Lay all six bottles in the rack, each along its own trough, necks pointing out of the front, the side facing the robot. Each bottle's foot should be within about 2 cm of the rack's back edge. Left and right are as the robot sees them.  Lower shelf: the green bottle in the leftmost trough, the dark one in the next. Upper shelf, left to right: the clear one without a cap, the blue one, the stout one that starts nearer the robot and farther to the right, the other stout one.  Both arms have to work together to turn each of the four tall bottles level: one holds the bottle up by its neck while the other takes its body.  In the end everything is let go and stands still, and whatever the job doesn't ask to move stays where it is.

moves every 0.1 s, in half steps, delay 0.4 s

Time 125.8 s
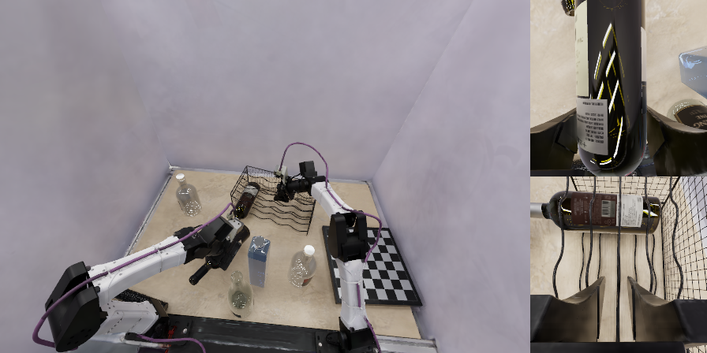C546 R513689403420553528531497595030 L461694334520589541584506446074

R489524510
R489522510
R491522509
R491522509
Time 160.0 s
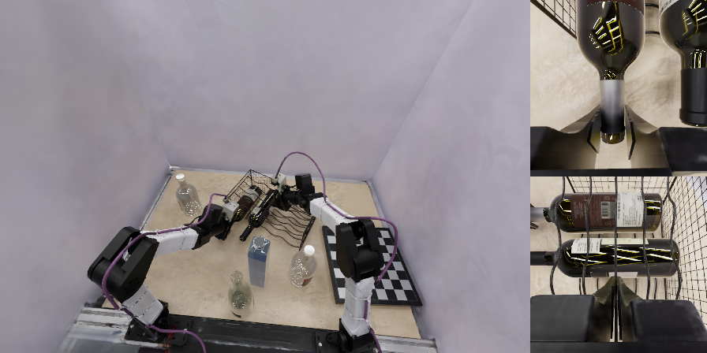C546 R510689392427554542550501586003 L460709371532570563586506449027

R501508502 L494510492
R501508502 L494510492
R501508502 L496510491
R500508500 L497510495
R501508502 L499508498
R501508502 L502508504
R501508502 L504504509
R501508502 L508498516
R501508502 L513488522
R501508502 L516480528
R501508502 L518474533
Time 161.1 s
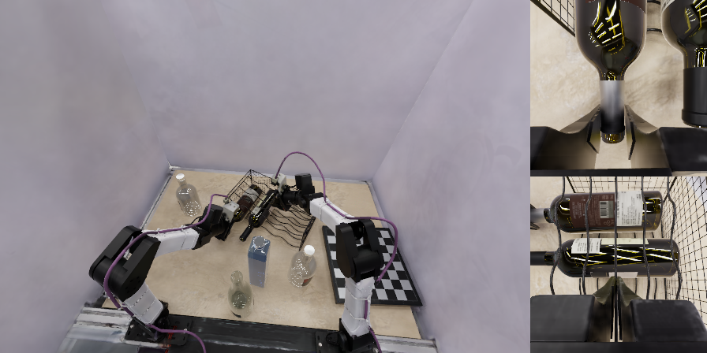C546 R510689392427554542550501586003 L460711371531571563586507449027

R500508500 L519472535507502496490
R501508502 L521468539508502494490
R500508500 L520466537510502493490
R500508500 L522466536510502493490
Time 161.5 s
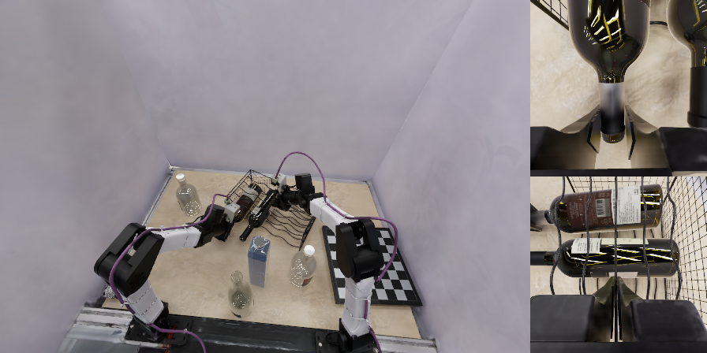C546 R510689392427554542550501586003 L460713371530574560586507449027

R500508500 L522466536512502492490
R500508500 L522466536513502494490
R500502500 L522466536513500494490
R501496502 L522466536512502492490
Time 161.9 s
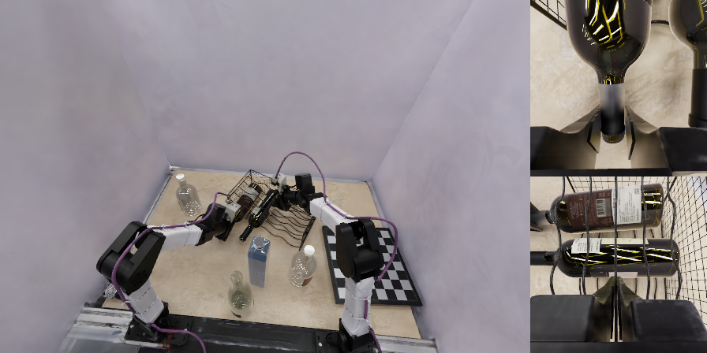C546 R510689392427554542550501586003 L460713371529576558586507449027

R501496502501500497527 L522466536512502492538
R500496500501500497527 L522466536513502491538
R499494503502500499523 L522464536513502491535
R491466531520500504500 L520452537515500490500
